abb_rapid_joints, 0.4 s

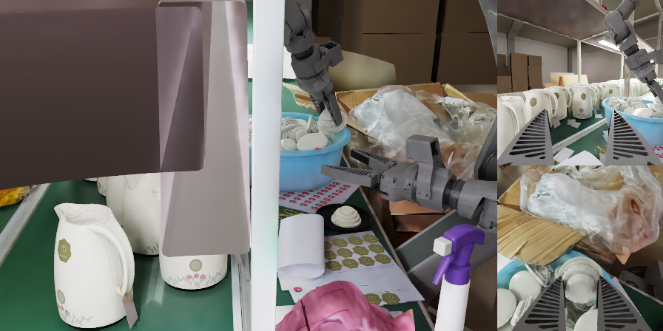R joints 55 -33 -162 -103 -34 70 29, 266 -408 189, -39 -39 -84, -52 84 -15, 57. L joints 125 27 7 -122 -10 -26 -20, 319 23 227, 74 -67 0, -67 -74 0, 107. Camera 577 1222 714, -5 -92 -38, -100 5 0
T_ROB_R: MoveAbsJ [55.5,-32.8,-162.1,-103.2,-34.2,69.8,29.0], vmax, fine, tool0;
T_ROB_R: g_MoveTo 56.8;
T_ROB_L: MoveAbsJ [124.5,26.6,7.1,-121.9,-10.2,-26.1,-20.4], vmax, fine, tool0;
T_ROB_L: g_MoveTo 107.1;

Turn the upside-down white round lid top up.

T_ROB_R: MoveAbsJ [73.4,-49.2,-160.1,-117.6,-44.3,73.2,26.6], vmax, fine, tool0;
T_ROB_R: g_MoveTo 30.3;
T_ROB_L: g_MoveTo 108.2;
